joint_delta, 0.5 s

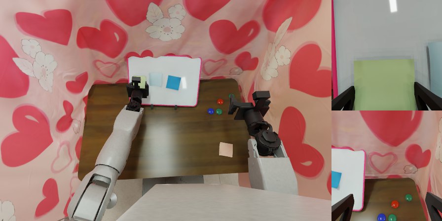R joints 31 -4 -3 127 -4 -26 0, 445 -248 374, 94 0 -34, 1 -100 2, 89. L joints 4 12 -17 -66 14 -2 -9, 656 210 133, 93 -2 -36, -4 -100 -5, 73. Torso joints -61. Base. Head 0 69. Camera 160 60 958, 37 0 -93, -1 -100 0

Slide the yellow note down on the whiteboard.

L502500500499500498500494 B500500500
